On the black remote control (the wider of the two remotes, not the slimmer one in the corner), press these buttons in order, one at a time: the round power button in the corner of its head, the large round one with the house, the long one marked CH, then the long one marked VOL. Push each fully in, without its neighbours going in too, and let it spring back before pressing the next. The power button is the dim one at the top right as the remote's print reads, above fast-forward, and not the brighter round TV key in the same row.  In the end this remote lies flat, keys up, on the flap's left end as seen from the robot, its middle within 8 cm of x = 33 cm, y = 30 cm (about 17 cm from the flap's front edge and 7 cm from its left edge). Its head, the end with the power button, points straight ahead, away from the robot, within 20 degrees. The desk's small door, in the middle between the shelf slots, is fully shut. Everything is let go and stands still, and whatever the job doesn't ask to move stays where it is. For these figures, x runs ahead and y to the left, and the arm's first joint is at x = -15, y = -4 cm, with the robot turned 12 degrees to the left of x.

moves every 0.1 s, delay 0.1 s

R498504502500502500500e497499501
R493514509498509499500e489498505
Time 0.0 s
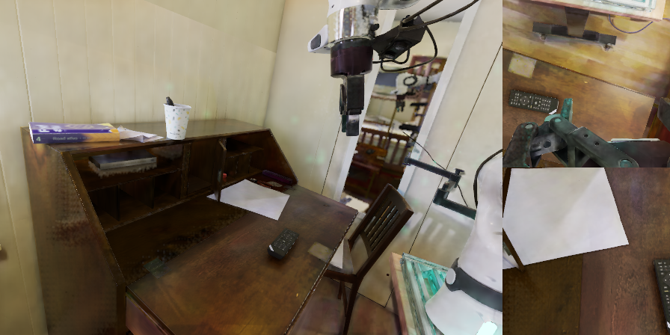C519 R553521371522597487473494404088e650446346

R486529519497519497500e476496511
R479549532495531496500e461494518
R476569544494542493500e447494526
R478587554493552491500e436497533
R484600561494560488500e430502540
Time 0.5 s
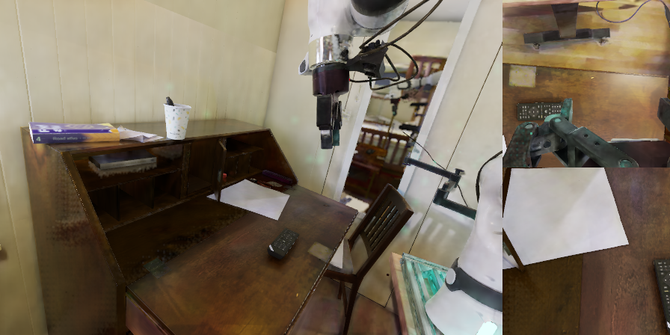C519 R547537383521595476440493420088e639445352

R495609567495565485500e427508546
R508614569497567482500e429515550
R522614568499567480500e434521552
R534610563501565479500e441525551
R542600556502560479500e450528548
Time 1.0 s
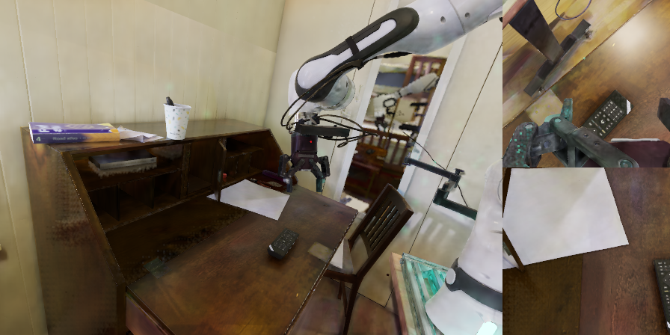C519 R551578410513590460401510489088e616449368

R545585546503552480500e461527542
R540566534503542483500e471523533
R527543521503530488500e482516522
R512522510502518494500e491508510
R501507503502510498500
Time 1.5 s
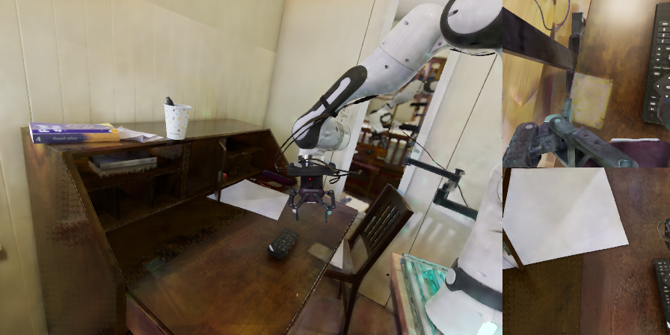C519 R567604423512589457412530537088e603457381

R496499501501506500500
R495497500501504501500
R495497500501503501500
R496497499501503501500
R496497499
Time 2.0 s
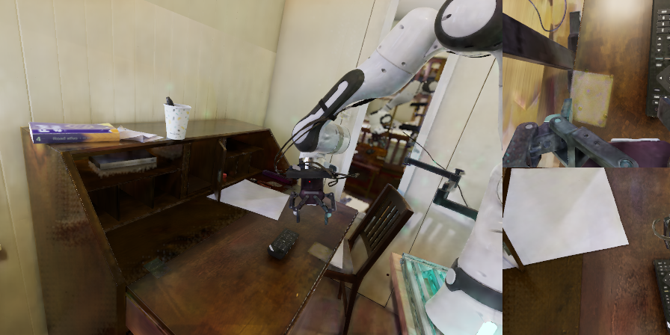C519 R567605424511590457413530540088e602458381

R498497499
R499497498
R500497499
R501498498
R502499498
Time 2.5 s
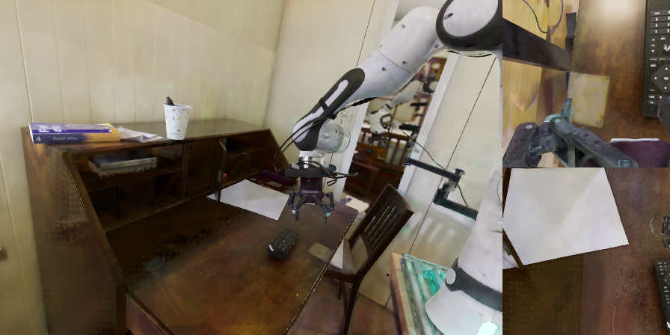C519 R565604424510590458414529541088e602458381

R502500498
R502501497
R502501498
R501500498
hold
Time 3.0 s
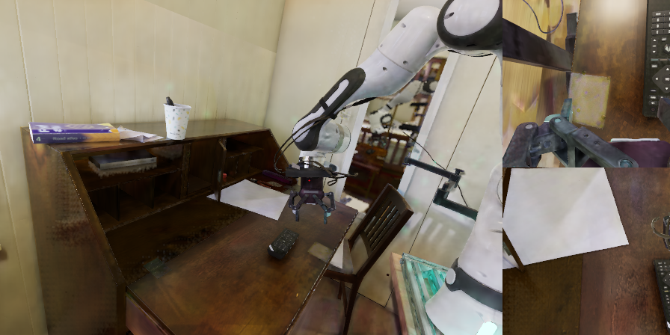C519 R566604423510590457414529541088e603457381

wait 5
R501504502
R501507503
R501511504
R501515505
R501519505
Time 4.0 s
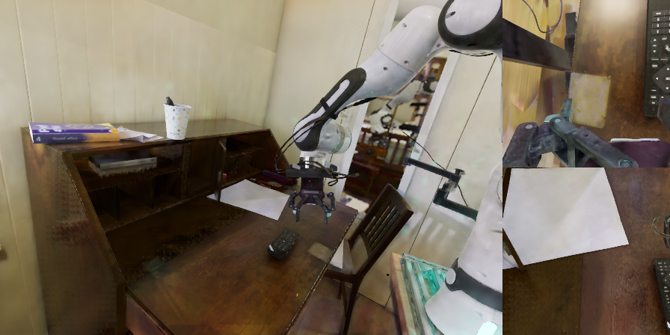C519 R566604424510590458414529542088e602458381

R501522505
R502526504
R502526503
R501523502
R500520502
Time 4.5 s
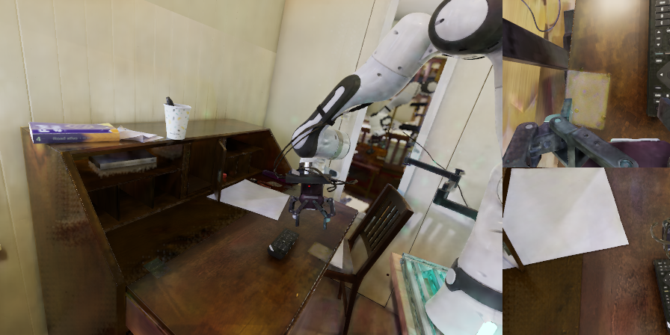C519 R567610424510590458415529543088e600460383

R499517501
R498514502
R498512502
R498510502
R498509502
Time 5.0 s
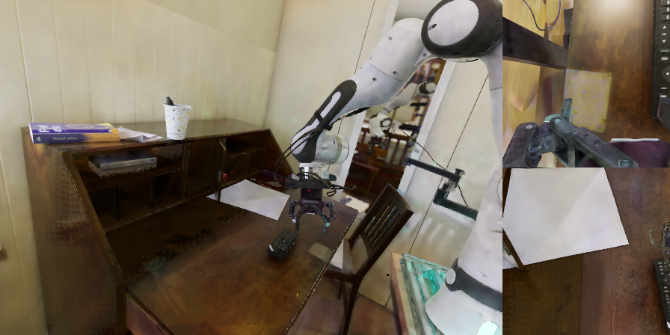C519 R568613424510590458415529543088e598461384

R497509502
R497509502
R498508503
R498506504
R498504504
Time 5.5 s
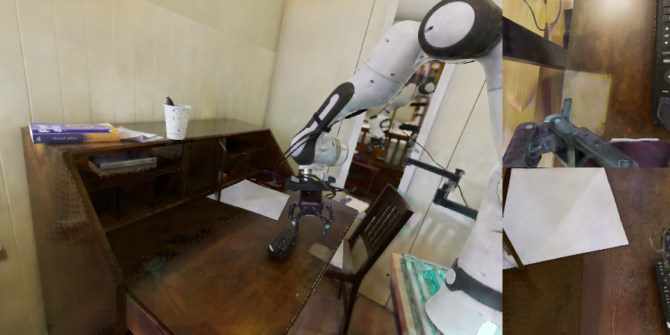C519 R567615423510590458414529541088e597462385

R498502503
hold
R500499500
R500499499
R501499498
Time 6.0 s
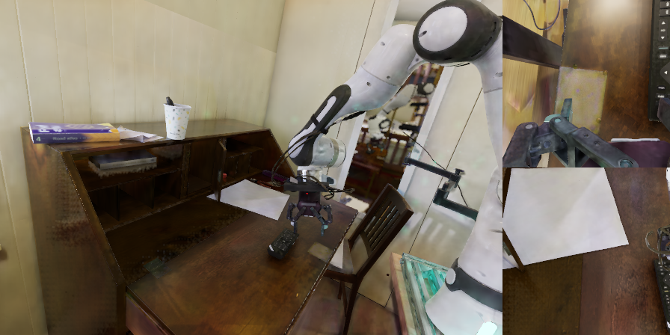C519 R567616424510590457414529541088e596463386

R501499498
R501500498
R501500498
R501500498
R501500498
R501501498
R502501498
R502501498
R502502498
R501503499
R501505499
R501507499
R501507499
R501506500
R501506500
R501506500
